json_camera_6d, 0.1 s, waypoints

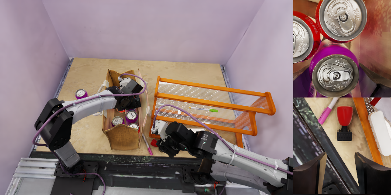R 92 226 750, -50 19 85, 52 -71 46, 45. L -91 44 880, -2 -2 100, 98 -20 1, 69. Camera 860, 2 -55 -83
{"right": {"position": [0.092, 0.226, 0.750], "rotation": [-0.692, -0.675, -0.256, 0.524, -0.714, 0.464], "gripper": 0.045}, "left": {"position": [-0.091, 0.044, 0.880], "rotation": [-0.196, -0.980, -0.020, 0.981, -0.196, 0.015], "gripper": 0.069}}

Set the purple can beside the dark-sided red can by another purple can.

{"right": {"position": [0.092, 0.226, 0.750], "rotation": [-0.688, -0.678, -0.260, 0.528, -0.713, 0.462], "gripper": 0.045}, "left": {"position": [-0.089, 0.014, 0.826], "rotation": [-0.198, -0.979, -0.040, 0.980, -0.198, -0.007], "gripper": 0.050}}
